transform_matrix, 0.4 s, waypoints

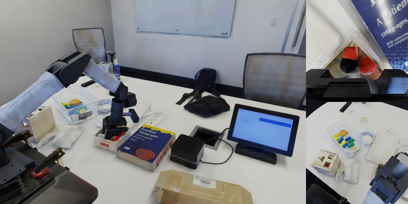R 400 -42 54, -11 16 -98, -61 -79 -6, 51. Camera -145 -630 615, 77 45 -44, 50 -86 0
matrix: 0.784 -0.612 -0.106 0.400 -0.594 -0.788 0.161 -0.042 -0.182 -0.064 -0.981 0.054; gripper: 0.051

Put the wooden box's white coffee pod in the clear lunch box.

matrix: 0.791 -0.605 -0.091 0.400 -0.586 -0.792 0.169 -0.034 -0.174 -0.080 -0.981 0.039; gripper: 0.052
